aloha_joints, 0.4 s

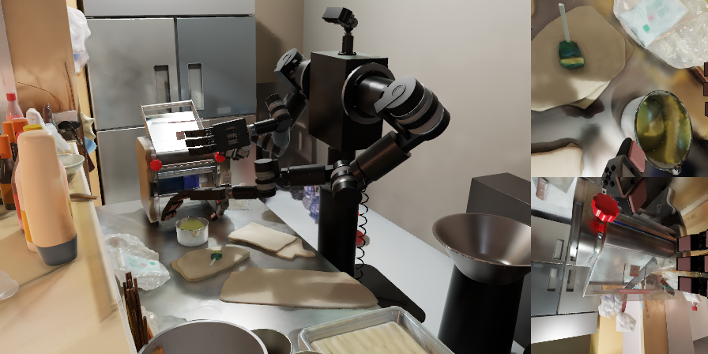R joints 136 -108 -134 -93 -37 78 -38, 498 -167 358, 44 -19 -88, 76 -44 47, 91, tips -30 88 165, 10 185 207, 6 212 184, 7 229 152. L joints 51 118 94 40 113 11 102, 576 -49 102, -3 -79 -61, -96 -15 24, 117, tips -31 -92 164, 56 -219 212, 50 -244 186, 46 -261 153. Camera 948 1676 922, -32 -88 -34, -94 34 0
[0.892, 2.062, 1.635, 0.693, 1.969, 0.194, 1.781, 0.96, -0.031, -0.092, 0.164, 0.056, -0.219, 0.212, 0.050, -0.244, 0.186, 0.046, -0.261, 0.153, 2.371, -1.890, -2.338, -1.629, -0.641, 1.355, -0.656, 0.78, -0.030, 0.088, 0.165, 0.010, 0.185, 0.207, 0.006, 0.212, 0.184, 0.007, 0.229, 0.152]

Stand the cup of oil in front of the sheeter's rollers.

[0.901, 2.065, 1.707, 0.730, 2.181, 0.167, 1.527, 0.96, -0.031, -0.092, 0.164, 0.057, -0.219, 0.212, 0.051, -0.244, 0.186, 0.047, -0.261, 0.153, 2.371, -1.890, -2.338, -1.629, -0.641, 1.355, -0.656, 0.78, -0.030, 0.088, 0.165, 0.009, 0.185, 0.206, 0.006, 0.212, 0.184, 0.007, 0.229, 0.152]
